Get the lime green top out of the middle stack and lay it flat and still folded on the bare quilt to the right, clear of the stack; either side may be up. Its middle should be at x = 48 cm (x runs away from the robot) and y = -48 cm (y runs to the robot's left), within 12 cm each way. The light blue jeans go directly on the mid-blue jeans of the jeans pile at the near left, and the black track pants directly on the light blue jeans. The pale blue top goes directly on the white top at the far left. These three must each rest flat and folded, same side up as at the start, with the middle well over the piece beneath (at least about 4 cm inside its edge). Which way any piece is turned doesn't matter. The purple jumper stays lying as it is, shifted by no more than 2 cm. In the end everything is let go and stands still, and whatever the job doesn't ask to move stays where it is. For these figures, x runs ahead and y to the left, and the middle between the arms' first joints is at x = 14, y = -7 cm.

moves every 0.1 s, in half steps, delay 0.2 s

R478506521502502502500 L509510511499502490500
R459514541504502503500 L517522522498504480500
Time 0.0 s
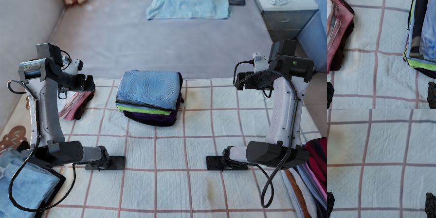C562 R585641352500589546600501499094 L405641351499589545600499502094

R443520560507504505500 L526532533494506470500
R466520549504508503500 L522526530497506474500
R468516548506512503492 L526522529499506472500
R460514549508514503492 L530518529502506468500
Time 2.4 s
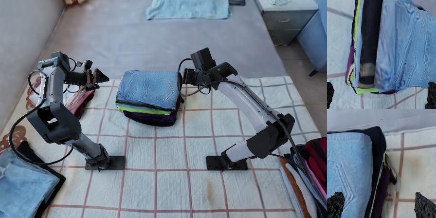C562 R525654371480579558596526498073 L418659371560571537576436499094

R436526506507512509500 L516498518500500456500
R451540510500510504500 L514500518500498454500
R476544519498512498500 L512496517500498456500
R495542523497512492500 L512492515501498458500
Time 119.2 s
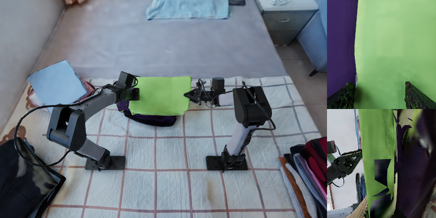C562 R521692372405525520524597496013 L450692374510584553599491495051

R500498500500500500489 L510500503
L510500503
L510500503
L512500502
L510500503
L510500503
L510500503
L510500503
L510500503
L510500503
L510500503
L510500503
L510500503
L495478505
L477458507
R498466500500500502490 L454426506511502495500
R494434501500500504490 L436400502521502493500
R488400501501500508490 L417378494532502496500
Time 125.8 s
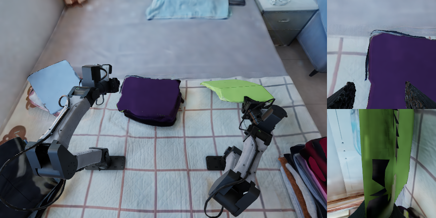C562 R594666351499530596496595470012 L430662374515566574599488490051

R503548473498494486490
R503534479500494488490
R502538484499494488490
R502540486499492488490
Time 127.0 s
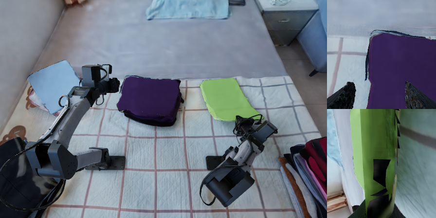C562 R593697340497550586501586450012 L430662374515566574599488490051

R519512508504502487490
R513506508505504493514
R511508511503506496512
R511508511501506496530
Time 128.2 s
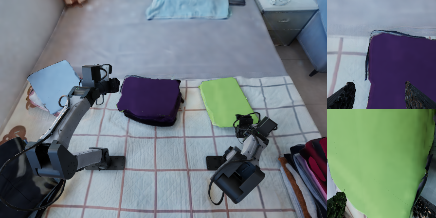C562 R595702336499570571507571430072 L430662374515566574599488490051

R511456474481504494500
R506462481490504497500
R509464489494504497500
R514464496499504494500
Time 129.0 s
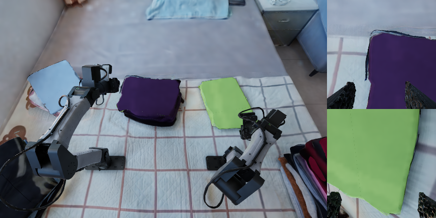C562 R594693329498582557510557419080 L430662374515566574599488490051

R521466505505506491500
R521472505505506491500
R521476507505506491500
R523480507505506491500
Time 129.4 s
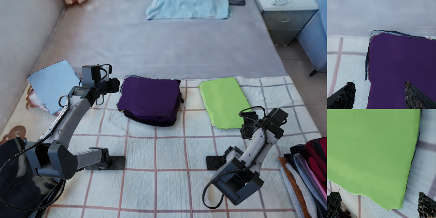C562 R593690329498582557510557418080 L430662374515566574599488490051

R523482507505506491500
R523482509505506491500
R523482509507506491500
R521484509505506493500
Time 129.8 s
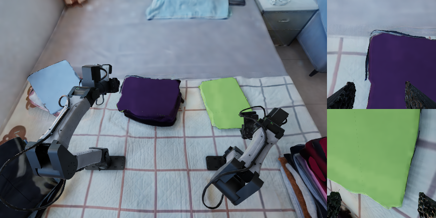C562 R593689329498583556510556418080 L430662374515566574599488490051

R517488508505506493500
R513490508505504495500
R509494507504502498500
R507496505
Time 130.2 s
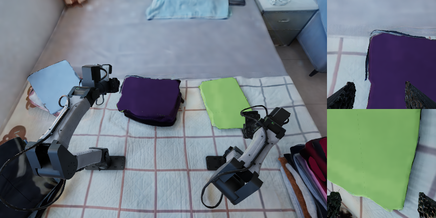C562 R595688329501582557510557418080 L430662374515566574599488490051

R504496503
hold
hold
hold
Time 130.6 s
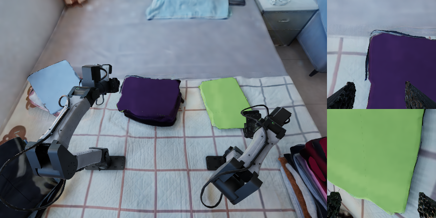C562 R596687330503581558510558419080 L430662374515566574599488490051

hold
hold
hold
hold
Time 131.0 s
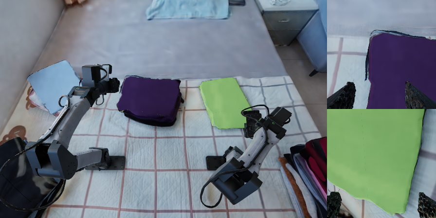C562 R596687330503581559510558419080 L430662374515566574599488490051

hold
hold
hold
hold
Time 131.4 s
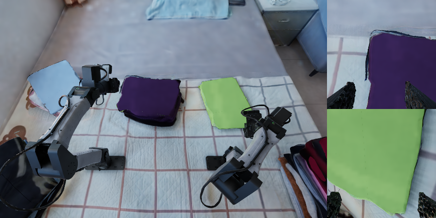C562 R597687330503581559510558419080 L430662374515566574599488490051

hold
hold
hold
hold
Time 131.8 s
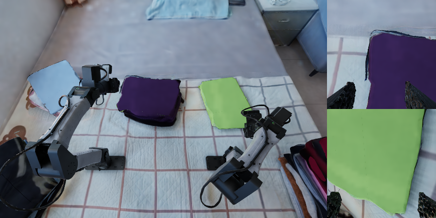C562 R597687330503581559510558419080 L430662374515566574599488490051

done
